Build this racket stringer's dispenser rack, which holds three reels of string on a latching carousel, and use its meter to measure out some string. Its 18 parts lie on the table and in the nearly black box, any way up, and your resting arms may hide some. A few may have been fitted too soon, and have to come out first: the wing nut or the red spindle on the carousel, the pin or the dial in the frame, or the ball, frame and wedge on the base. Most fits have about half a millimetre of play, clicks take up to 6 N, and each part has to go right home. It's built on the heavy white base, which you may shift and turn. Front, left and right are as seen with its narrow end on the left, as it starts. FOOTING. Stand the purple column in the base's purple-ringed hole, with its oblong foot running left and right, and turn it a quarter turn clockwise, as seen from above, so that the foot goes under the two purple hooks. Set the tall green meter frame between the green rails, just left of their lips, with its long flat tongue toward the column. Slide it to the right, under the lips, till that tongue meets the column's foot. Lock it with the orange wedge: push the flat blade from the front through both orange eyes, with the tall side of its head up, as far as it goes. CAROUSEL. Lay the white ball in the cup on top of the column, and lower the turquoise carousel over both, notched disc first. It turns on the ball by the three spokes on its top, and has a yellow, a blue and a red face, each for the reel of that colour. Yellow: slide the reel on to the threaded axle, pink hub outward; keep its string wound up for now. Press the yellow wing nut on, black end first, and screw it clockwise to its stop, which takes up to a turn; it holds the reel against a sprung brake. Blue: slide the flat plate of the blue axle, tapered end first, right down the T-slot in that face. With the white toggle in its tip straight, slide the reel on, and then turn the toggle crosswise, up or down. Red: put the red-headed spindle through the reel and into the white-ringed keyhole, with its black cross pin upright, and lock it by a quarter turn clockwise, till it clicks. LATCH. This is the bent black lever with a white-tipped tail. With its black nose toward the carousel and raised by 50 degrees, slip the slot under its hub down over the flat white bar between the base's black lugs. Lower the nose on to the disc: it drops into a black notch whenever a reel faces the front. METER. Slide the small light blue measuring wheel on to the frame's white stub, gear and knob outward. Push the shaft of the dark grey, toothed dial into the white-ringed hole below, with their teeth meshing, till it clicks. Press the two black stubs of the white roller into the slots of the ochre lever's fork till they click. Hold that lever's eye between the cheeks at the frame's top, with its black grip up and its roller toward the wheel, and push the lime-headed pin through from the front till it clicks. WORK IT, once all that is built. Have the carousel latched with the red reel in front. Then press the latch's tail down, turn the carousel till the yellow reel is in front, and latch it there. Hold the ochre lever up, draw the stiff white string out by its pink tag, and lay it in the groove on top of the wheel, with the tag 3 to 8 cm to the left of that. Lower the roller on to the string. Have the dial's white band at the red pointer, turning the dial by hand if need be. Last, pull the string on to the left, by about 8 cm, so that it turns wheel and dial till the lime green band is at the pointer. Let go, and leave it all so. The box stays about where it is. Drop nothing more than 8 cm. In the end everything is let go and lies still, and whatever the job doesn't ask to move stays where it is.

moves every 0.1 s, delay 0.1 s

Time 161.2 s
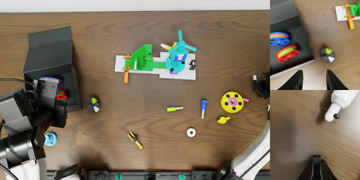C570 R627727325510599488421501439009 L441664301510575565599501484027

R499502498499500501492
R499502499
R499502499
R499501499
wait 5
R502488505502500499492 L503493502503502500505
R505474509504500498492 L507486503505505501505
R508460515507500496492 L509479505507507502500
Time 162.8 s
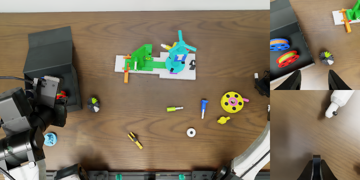C570 R626722326509599488422500437008 L442661303512572568598503479031

R474464515508482503492 L518507502504513500500
R468472506506479506492 L521504504507516500500
R464473502505476508492 L528502504510521501500
R462473502506474509492 L532501504511523501500
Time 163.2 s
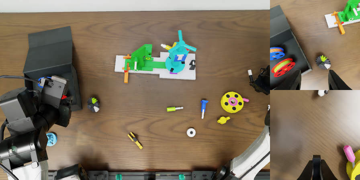C570 R620717328506599492432498427008 L446662304518570569596504471031

R463473506508473509492 L534502502512525501500
R462472505509473509492 L534502501513525501500
R462472504510473509492 L535502500513525502500
R461472503510473509492 L535502499513525502500
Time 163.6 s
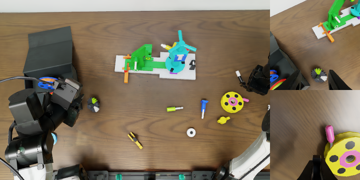C570 R608713327496600495455494411008 L455662307534559573585513449031

R463474502510473509492 L534502497513524502500
R464476501510473509492 L533503496513524502500
R465478500510474509492 L533502495514523501500
R465478499510474509492 L532502495514523501500
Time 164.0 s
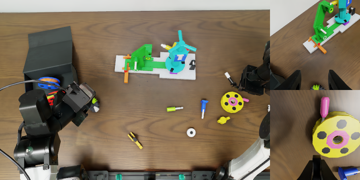C570 R599710326488599499476496403008 L464662308547551572573523436031

R464477499510474509492 L533503493514523501500
R465476499511474509492 L533503492514523502500
R464475499512474509492 L534504489514523501500
R463474498513474509492 L534504488514523501500
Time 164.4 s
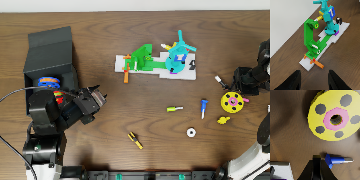C570 R589707324477597500504500400008 L474661308563539567555538426031

R462473498514474510492 L534504486513523501500
R462472498514474510492 L533504485513523501500
R462472497514474510492 L532505485514522501500
R461473497515474510492 L531506484514522500500
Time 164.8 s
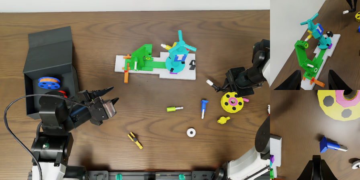C570 R579704323468595501527510404008 L484660305577528558538553424031

R461472496516474510492 L530508483513522500500
R462472495516474510492 L528508482513522500500
R462471494516475510492 L527508480513522500500
R463472493516475510492 L526508479514522500500
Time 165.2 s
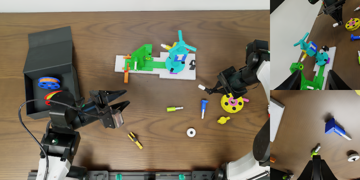C570 R569699321459591502548524416008 L493660302587520544522566428031

R463471492516475511492 L525508478514522499500
R464471492516475511492 L524509478514522499500
R464471492517475512492 L522510478514521499500
R464471491517475512492 L521510477514521499500
